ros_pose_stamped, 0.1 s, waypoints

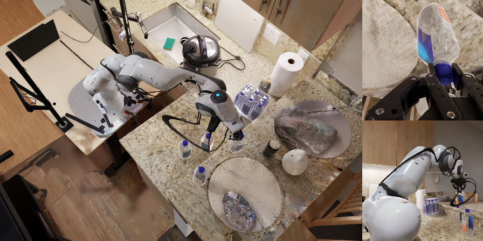R 211 -815 443, 18 -40 -90, 93 36 2, 29. Camera -447 -997 1784, 35 31 -89, 67 -74 0
pose: {position: {x: 0.2115, y: -0.8147, z: 0.4432}, orientation: {x: 0.552, y: 0.804, z: -0.116, w: 0.189}}
gripper: {position: 0.0289}

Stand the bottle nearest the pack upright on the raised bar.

pose: {position: {x: 0.2136, y: -0.8185, z: 0.4427}, orientation: {x: 0.557, y: 0.800, z: -0.127, w: 0.182}}
gripper: {position: 0.0000}
